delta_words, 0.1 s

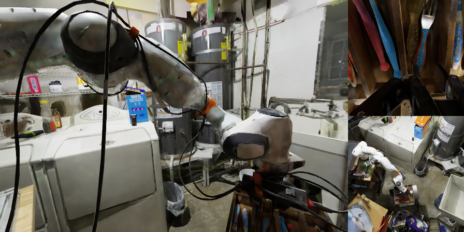R 285 401 404, 11 98 15, -81 0 59, 25. Camera 244, -1 17 99, 100 6 0

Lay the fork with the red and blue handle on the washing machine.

R right 8 down 8 away 12 tipaway 1 tipright 1
